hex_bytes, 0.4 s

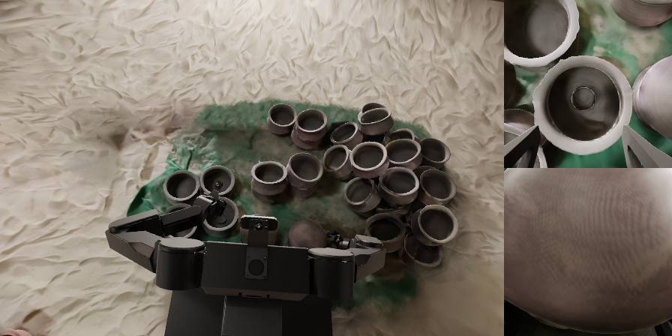R 378 1455 439, -81 52 27, 32 0 95, 100. L -130 1246 560, 19 88 43, 90 1 -43, 67. Camera 1498, 2 86 52, 100 -2 0

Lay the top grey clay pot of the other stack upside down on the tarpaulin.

8497FD86B84C80D7D5009800800800800800800527
